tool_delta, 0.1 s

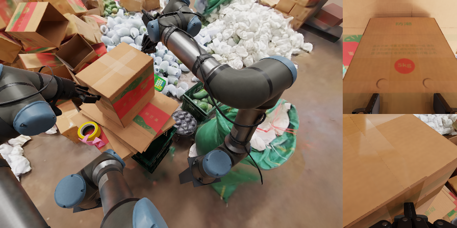R -111 525 641, -62 74 -27, -40 0 92, 0. L -293 529 372, 31 82 47, -84 0 55, 70. Camera 1569, 8 87 48, 100 -9 0

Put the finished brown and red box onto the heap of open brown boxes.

R508504505499501500501 L500512497500499500499
